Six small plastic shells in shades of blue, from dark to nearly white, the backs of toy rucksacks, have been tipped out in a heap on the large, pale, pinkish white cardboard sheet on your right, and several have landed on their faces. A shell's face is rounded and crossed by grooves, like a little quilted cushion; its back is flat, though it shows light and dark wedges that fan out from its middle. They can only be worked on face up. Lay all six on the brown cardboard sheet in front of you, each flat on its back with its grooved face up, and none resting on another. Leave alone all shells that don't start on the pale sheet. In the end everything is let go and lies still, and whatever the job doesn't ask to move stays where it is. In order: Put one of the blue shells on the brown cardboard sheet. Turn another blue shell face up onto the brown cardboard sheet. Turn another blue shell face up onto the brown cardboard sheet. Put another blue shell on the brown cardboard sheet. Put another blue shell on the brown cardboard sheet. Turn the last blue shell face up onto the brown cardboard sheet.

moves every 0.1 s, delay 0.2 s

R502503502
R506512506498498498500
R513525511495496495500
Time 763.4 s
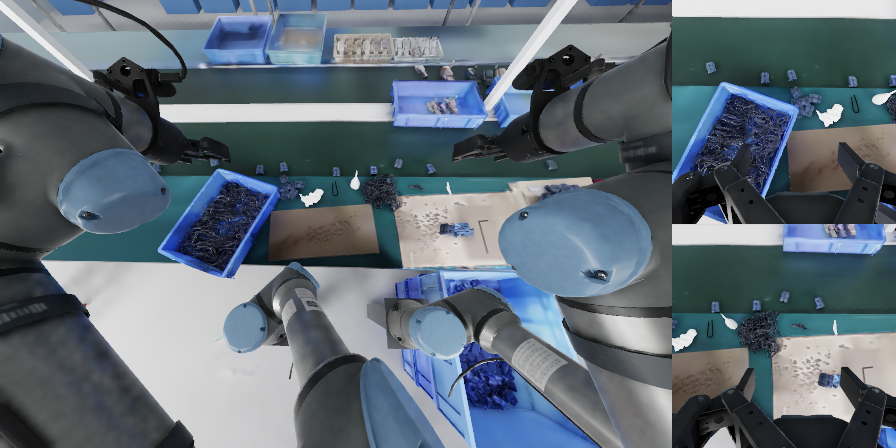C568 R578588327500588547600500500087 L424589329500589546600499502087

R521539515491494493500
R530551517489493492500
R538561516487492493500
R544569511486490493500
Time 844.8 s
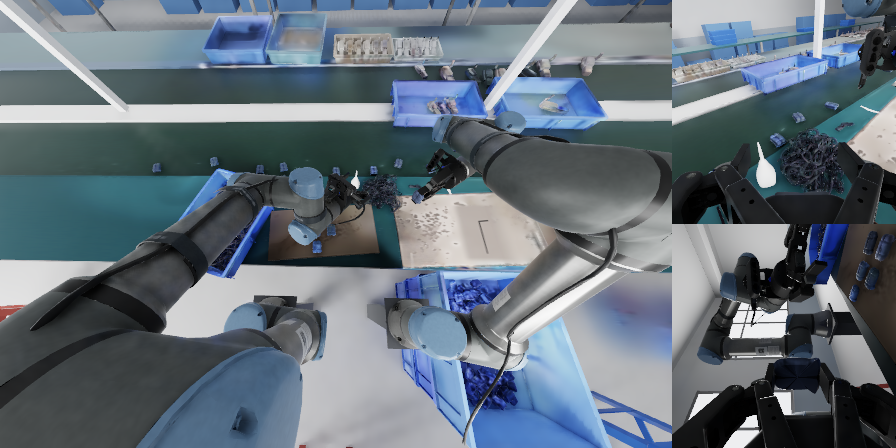C568 R562632326416500446500600500048 L527641349561528574576505436087

L554483455508515487500
L545484456506514489500
L536487460505512491500
L528489466504510493500
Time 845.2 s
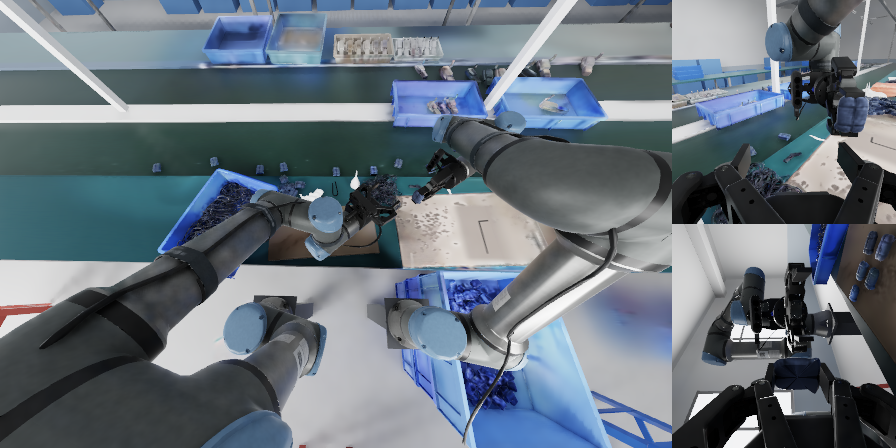C568 R562632326416500446500600500048 L548635333578509563563501422087

L520492474503507494500
L512495484502504497500
L505497493
hold
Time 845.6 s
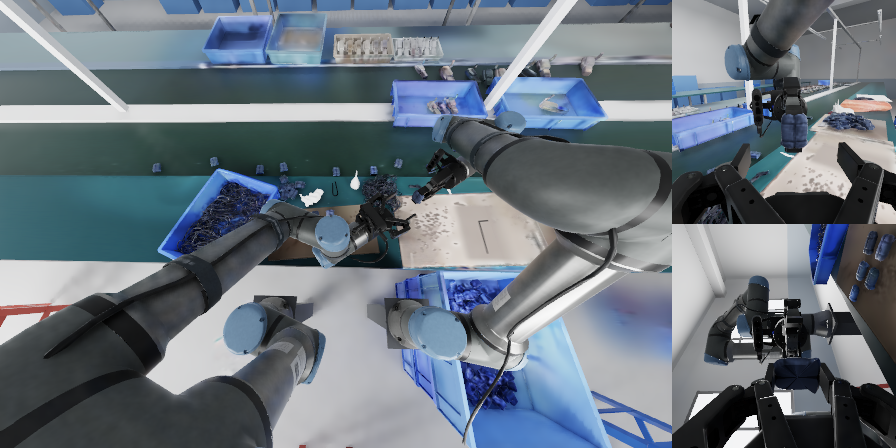C568 R562632326416500446500600500048 L556632322584500554554500416087

hold
hold
hold
L504499504500500499470
L509499508501499498470
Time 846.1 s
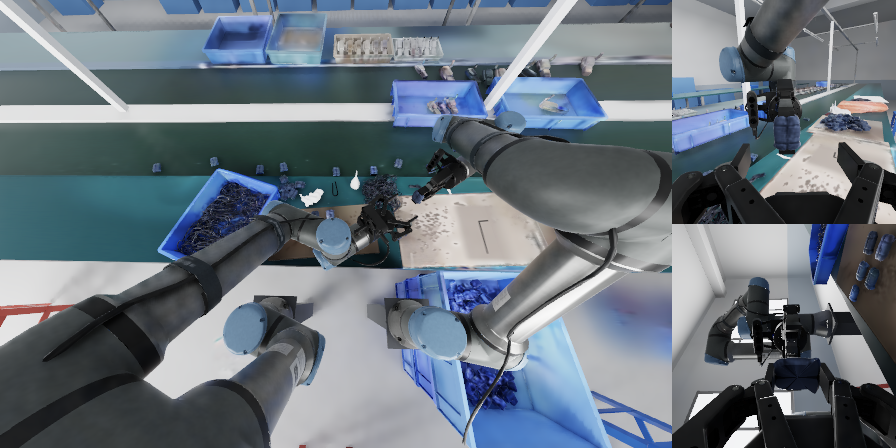C568 R562632326416500446500600500048 L556632322584500554554500416087

L512499511501499498471
L513499510502499498488
L512499511
L510500508501499498500
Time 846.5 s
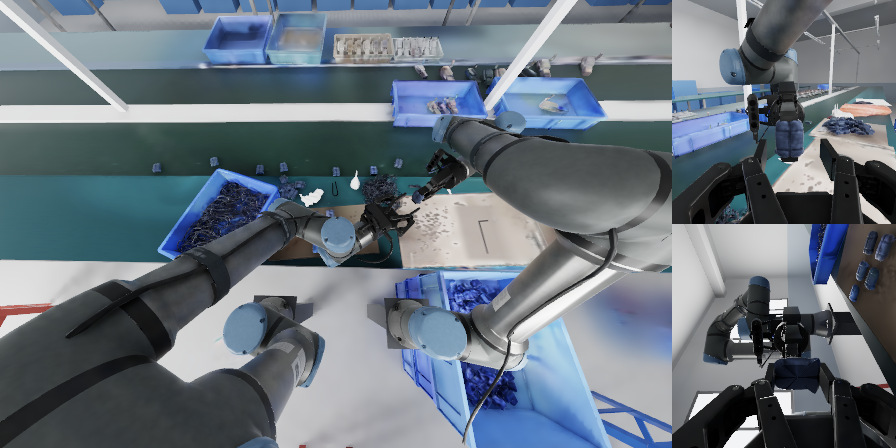C568 R562632326416500446500600500048 L560631325583498555555501417057

L509500507
L509500505
L507500505
L505501503
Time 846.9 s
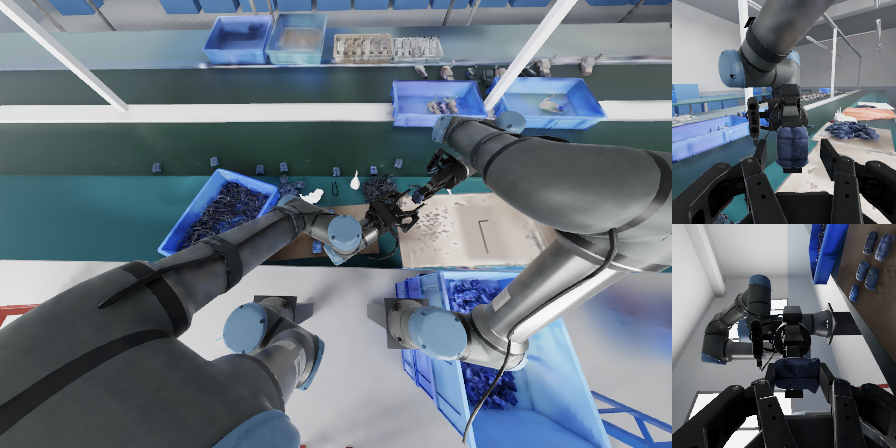C568 R562632326416500446500600500048 L564631328583496556556500417057

L502501501500500500460
L502501500500500500460
L500501500500500500460
L500501500500500500461
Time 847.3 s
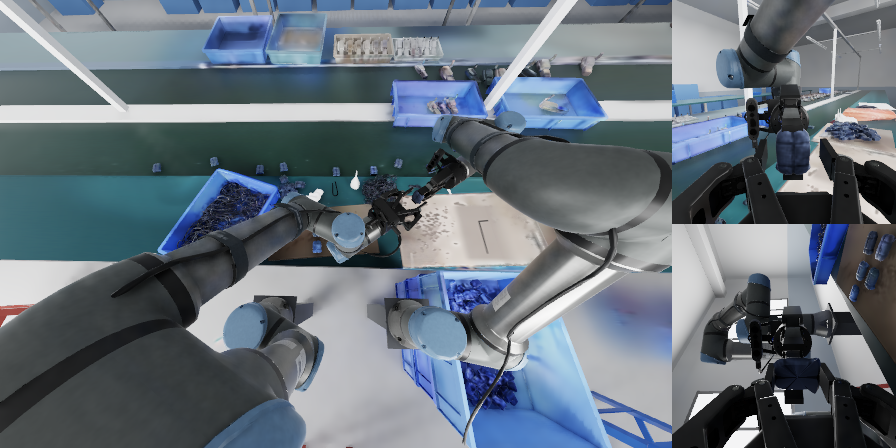C568 R562632326416500446500600500048 L565631329583496556556500417039

L501501500500500500465
L501501500500501500465
R500500500500500500540 L501501500500500500465
R500500500500500500540
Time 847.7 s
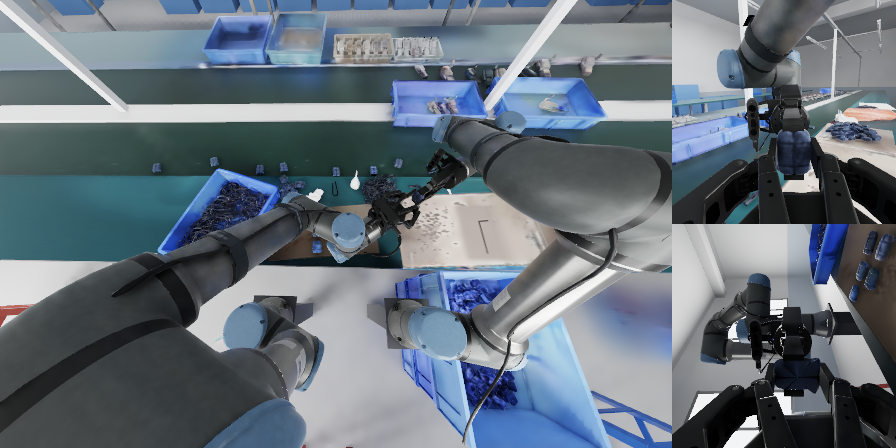C568 R563632326416500446500600500048 L565631329583495556556501417035

R504500503500500500540 L495501496
R509500506500500500534 L490501493
R509500506500500500520 L486503492499501503490
R506501503500500500508 L487505493498502506490
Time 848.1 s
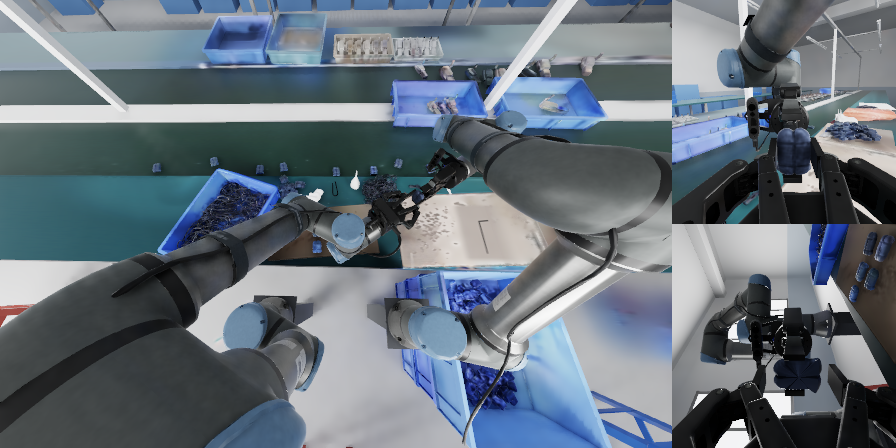C568 R564631328416500446500600500083 L563631328583496556556501417035

R504501502 L486507494497502508490
R504501502 L486507493497502508490
R504501502 L487506495497502508490
R503501502 L487506495497502508490
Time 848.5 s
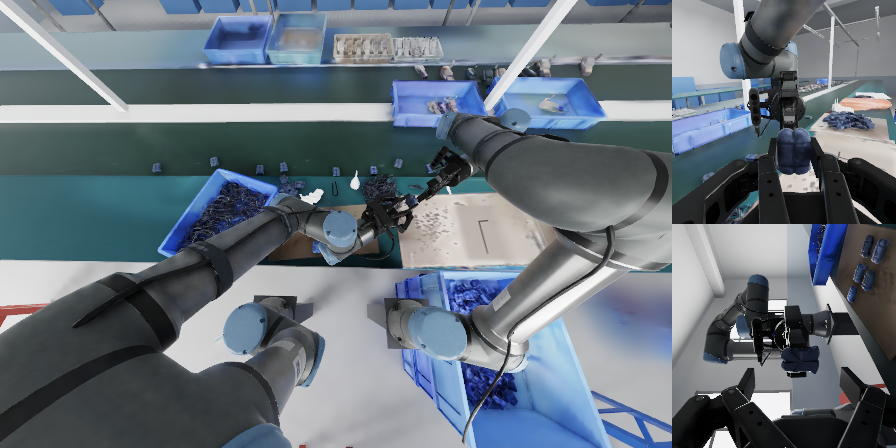C568 R566631329416501446500600500087 L558633325584505554554502416035

R504501502 L487507495498502508490
R504501502 L486508495498502508490
R504501502 L487508495497502508490
R503501502 L488507496497502507490
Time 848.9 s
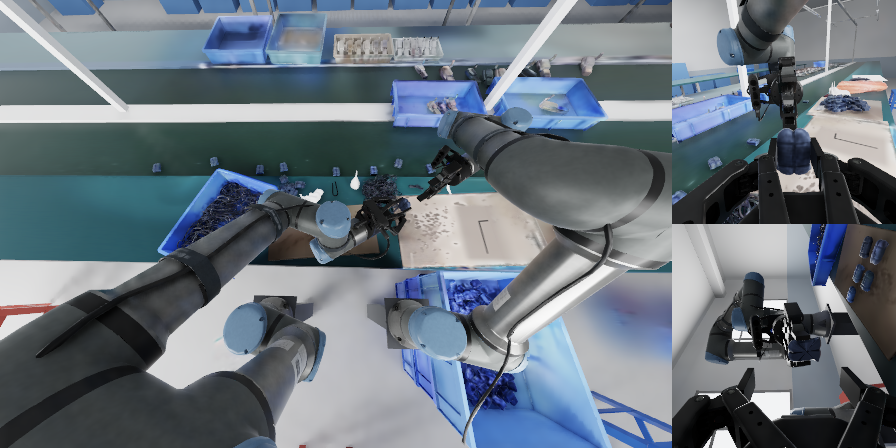C568 R567631329416501446500600500087 L553636323584515551551505414035

R503501502 L488507495497502507490
R504501502 L487508496498502508490
R504501503 L486508496497502509490
R504501503 L486508496497502508490
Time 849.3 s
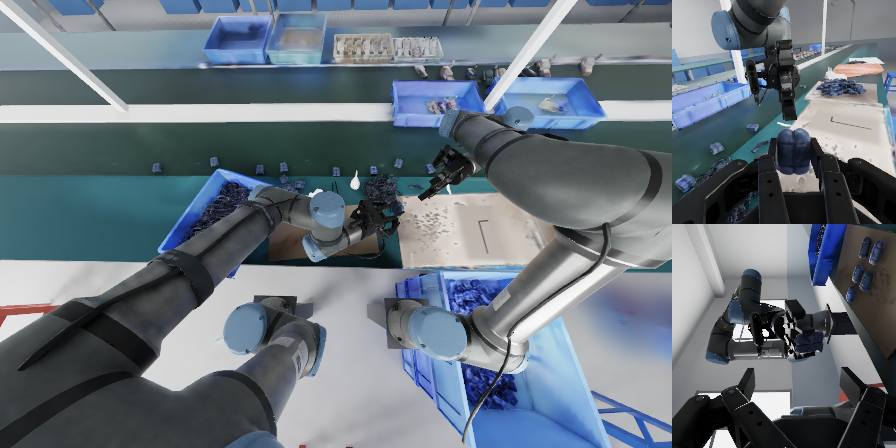C568 R568631330416501446500600500087 L549639321584525549549507413035

R503501502 L487507496497502507490
R504501502 L488508495498502507490
R504502502 L488508496498502508490
R504502502 L487509495497502508490
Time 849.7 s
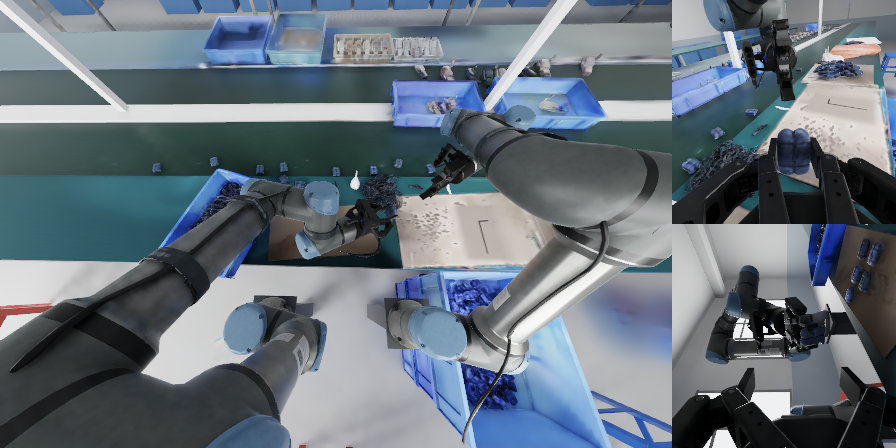C568 R570631331416501446500600500087 L544642320582535545545508411035

R503501502 L486509496497502508490
R503501502 L487509496497502508490
R504501502 L488509496497502508490
R504501502 L487509496497502508490
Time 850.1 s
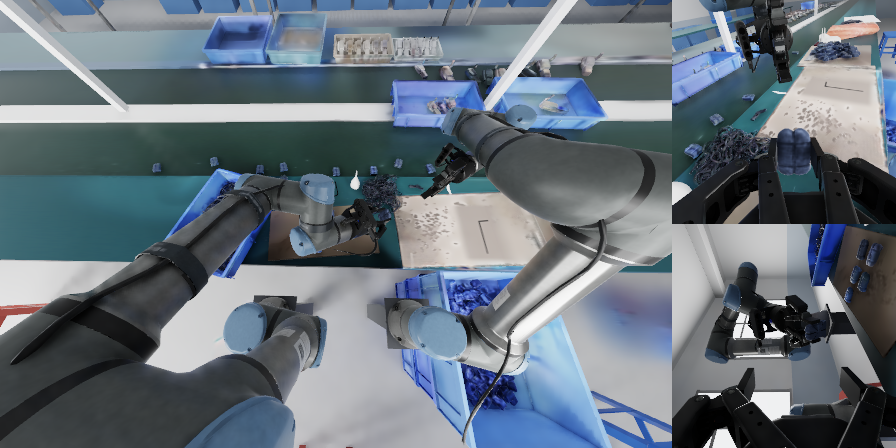C568 R571631332416501446500600500087 L539645318579545542542510410035

R504501502 L486510496497502508490
R504501502 L486510496497502508490
R504501502 L488509496497502508490
R503501502 L488509496497502508490
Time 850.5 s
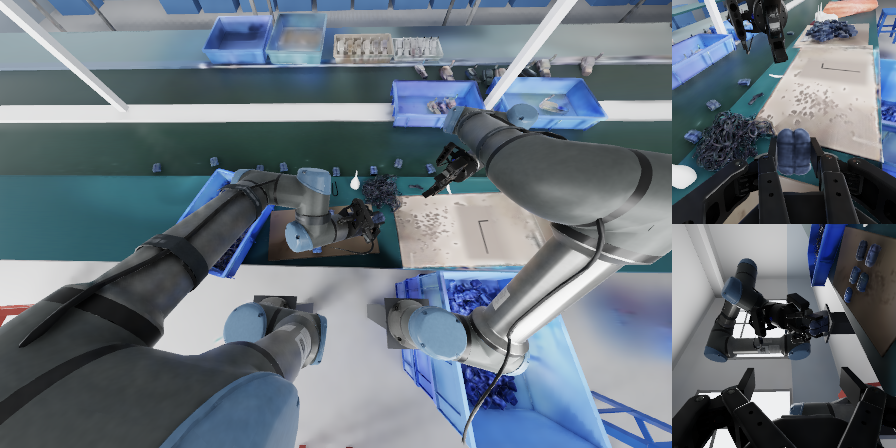C568 R572631333416501446500600500087 L534648316575555538538511408035

R503502502 L487510497498502508490
R504502502 L486510496497502508490
R504501502 L486510496497502508490
R504501502 L487509496497502508490
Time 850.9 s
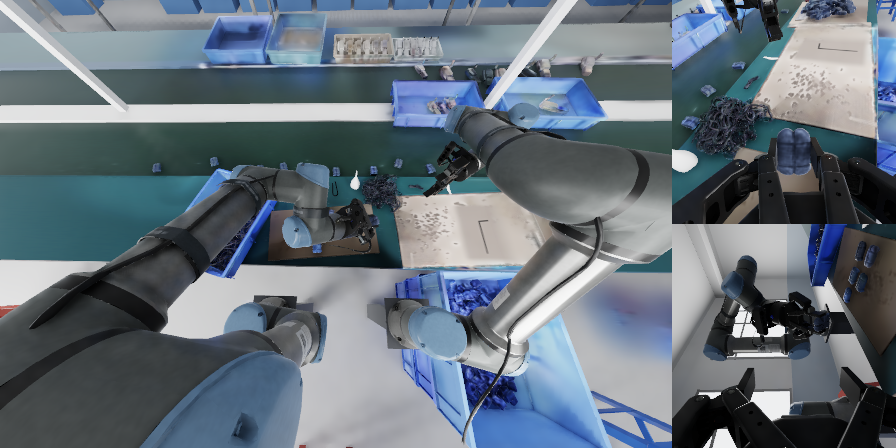C568 R573631334416501446500600500087 L530652315570563534535512407035

R503501502 L487510497498502508490
R504502502 L487510496497502508490
R504501502 L487510496497502508490
R504501502 L487510496497502508490
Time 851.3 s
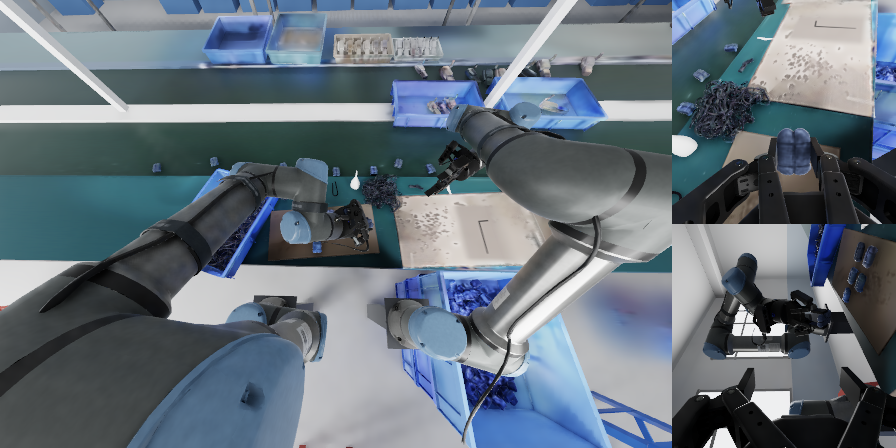C568 R575631334416501446500600500087 L525655313563571530531512406035

R503501502 L487509496497502507490
R503502502 L487510496497502508490
R504502502 L487510496497502508490
R504501502 L487511496497502508490
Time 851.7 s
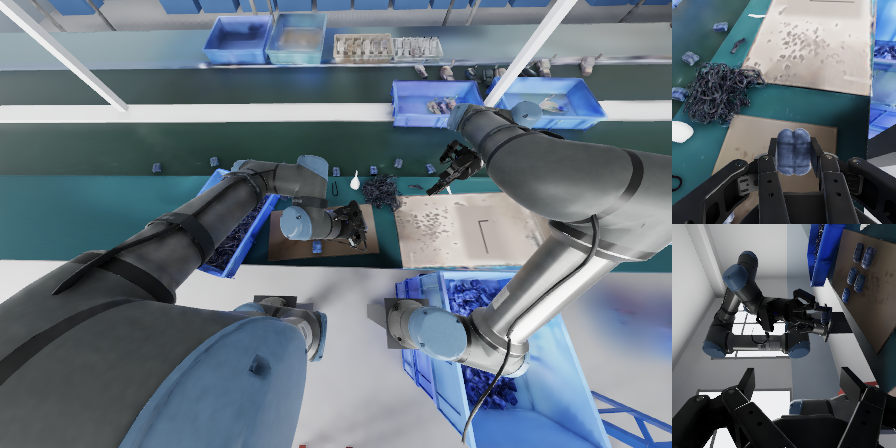C568 R576631335416501446500600500087 L520658311557578525527511404035

R504501502 L487510495497502508490
R504501502 L488509496497502508490
R504502502 L488509496497502508490
R504501502 L488510496497502508490
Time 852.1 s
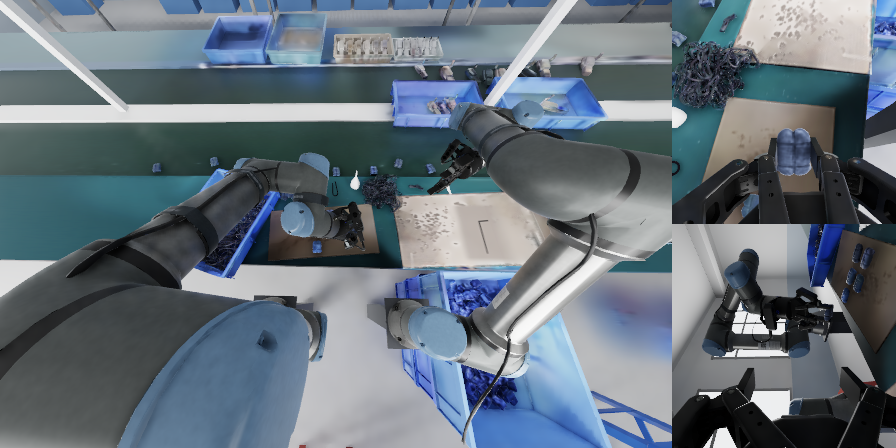C568 R577631336416501446500600500087 L516662310549585521524510403035

R503501502 L487511495497502508490
R504501502 L487511495497502508490
R503502502 L488510496497502508490
R504502502 L489510496497502508490
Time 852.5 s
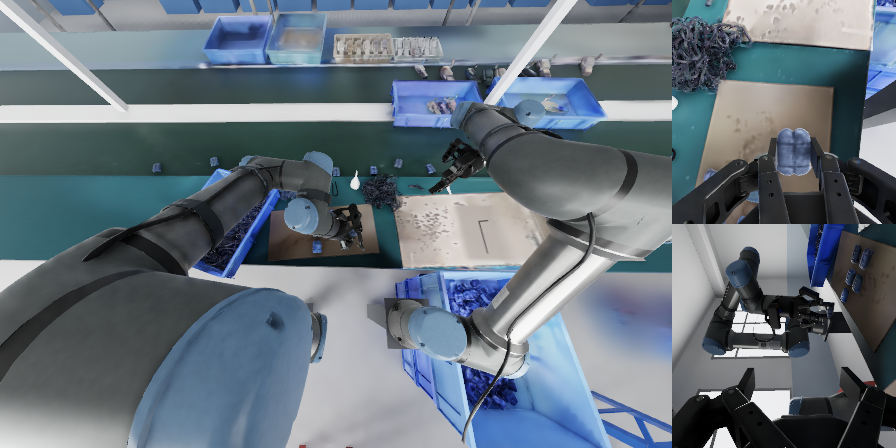C568 R579631337416501446500600500087 L510666308539591516520509402035

R503501502 L489511496497502508490
R504501502 L488511495497502508490
R504501502 L487511495497502508490
R504502502 L488510496497502508490
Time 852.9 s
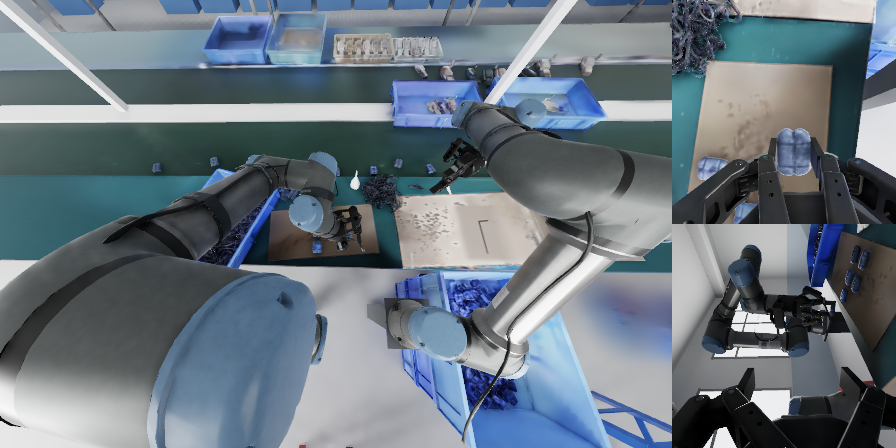C568 R580631338416501446500600500087 L507669307531594512517507402035

R504502502 L489511496497502507490
R503502502 L490510496498502507490
R503501502 L490510496498502507490
R503501502 L491509496498502507490
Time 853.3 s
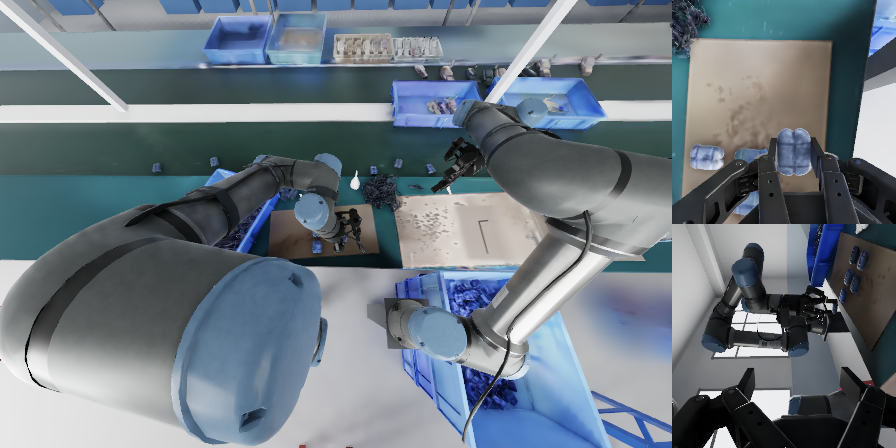C568 R581631338416501446500600500087 L502673306522597509514506401035

R503501502 L492509497497502506490
R503502501 L493508497498501505490
R502501501 L494506498498501504490
R502501501 L495506498499501504490
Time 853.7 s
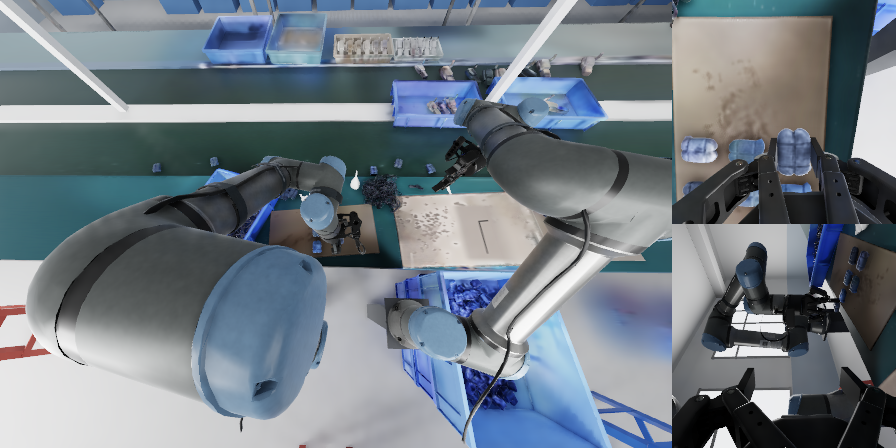C568 R582631339416501446500600500087 L499676305515599505512504401035

R502501501 L496506498498501504490
R502502501 L496507498498501504490
R502502501 L497506499498501503490
R501502501 L497505498
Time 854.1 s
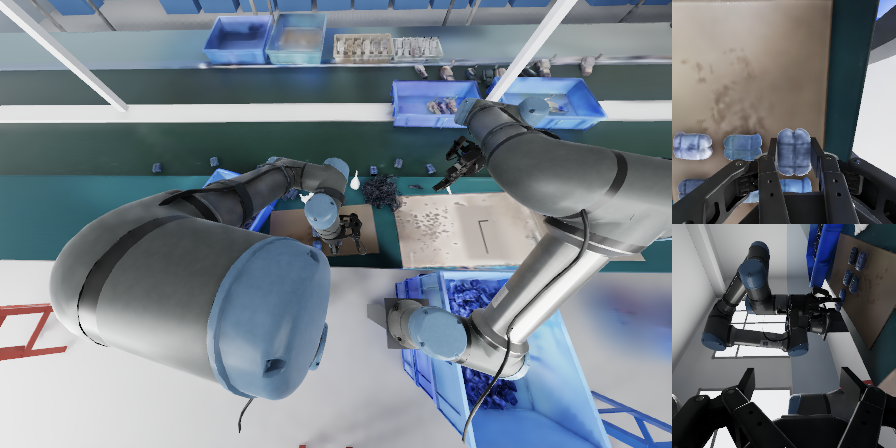C568 R582631339416501446500600500087 L497678304510599504510503401035

L498504499499501502490
R501501500 L497504498499500503490
L497505499499500503490
R501501500 L498504499
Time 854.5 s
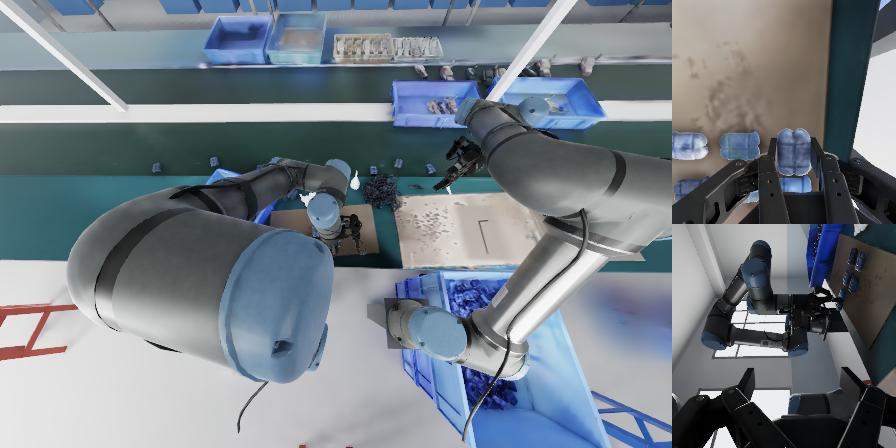C568 R583632340416501446500600500087 L496680304507600502509502400035

R501501501 L499504499500501502490
L499503499
L498503499499501502490
R501500500 L498503500
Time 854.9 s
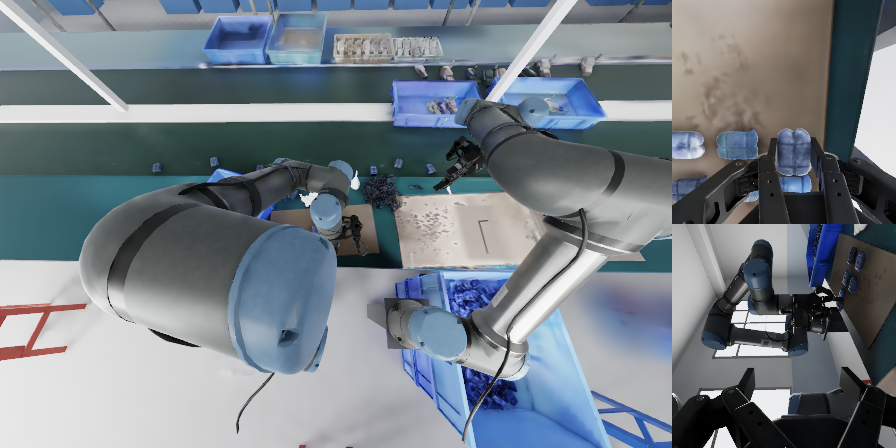C568 R583632340416500446500600500087 L496681303504600502508502400035

L498503500
L498503500500500501490
R501500501 L498503499500500502490
L498503499
